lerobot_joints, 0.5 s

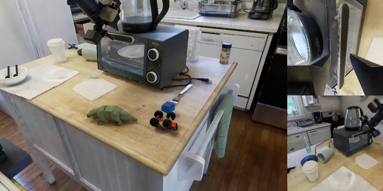R joints -6 111 107 -46 0 89, 513 -49 219, 64 -6 -77, -76 6 -64, 39. Camera -68 -550 405, 71 46 -53, 52 -85 -4
{"j1.pos": -5.7, "j2.pos": 110.5, "j3.pos": 106.9, "j4.pos": -46.4, "j5.pos": -0.3, "j6.pos": 89.4, "grip.pos": 46}

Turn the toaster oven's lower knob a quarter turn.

{"j1.pos": -5.6, "j2.pos": 109.7, "j3.pos": 106.2, "j4.pos": -46.6, "j5.pos": 0.1, "j6.pos": 88.6, "grip.pos": 65}
